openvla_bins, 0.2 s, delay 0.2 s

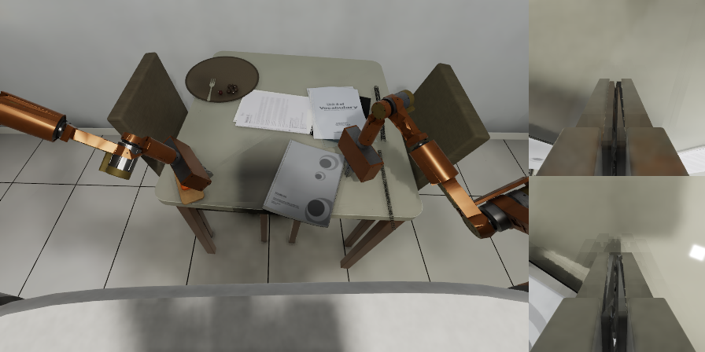R 288 -10 862, -1 55 84, 31 80 -52, 0. L -178 -6 804, 40 26 88, -55 -70 46, 0. Base. Head 0 56. Camera 736, 0 -55 -84

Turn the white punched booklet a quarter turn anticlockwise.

128 129 130 128 128 128 0 128 127 128 128 128 128 0 128 128 128 128 128
